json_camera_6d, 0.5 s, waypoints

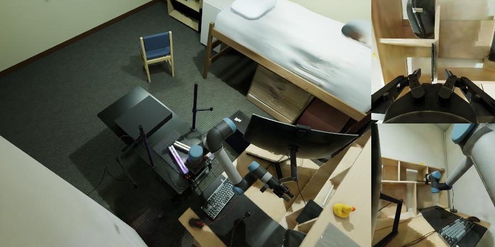R 642 462 1344, 67 61 -41, 0 56 83, 66. Camera 1871, 0 -56 -83
{"arm": {"position": [0.642, 0.462, 1.344], "rotation": [-0.739, 0.561, -0.373, 0.003, 0.557, 0.831], "gripper": 0.066}}

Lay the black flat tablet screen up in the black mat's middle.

{"arm": {"position": [0.673, 0.489, 1.327], "rotation": [-0.739, 0.560, -0.376, 0.000, 0.557, 0.831], "gripper": 0.043}}
